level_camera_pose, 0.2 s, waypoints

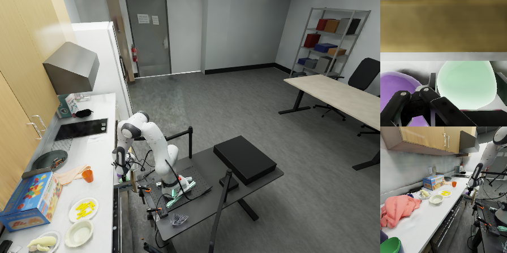R -562 1308 1059, -1 100 3, 30 3 -95, 71. Camera 1377, 0 58 82, 100 0 0
R359827515499600503530503405071

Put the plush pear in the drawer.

R359827515499600503529503404076
